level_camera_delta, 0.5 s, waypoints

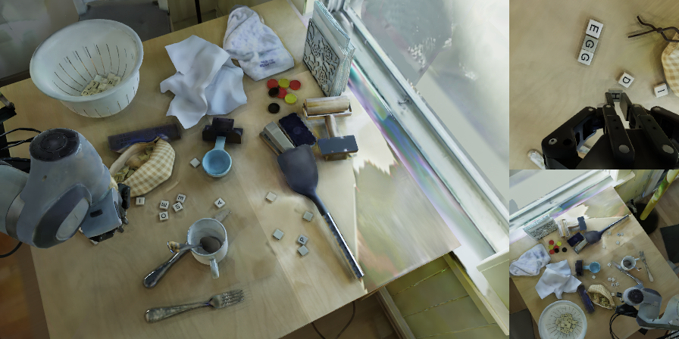R -291 853 294, 0 100 -2, 34 2 94, 17. Camera 897, 1 89 45, 100 -1 0

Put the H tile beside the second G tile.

R460513458503541499489
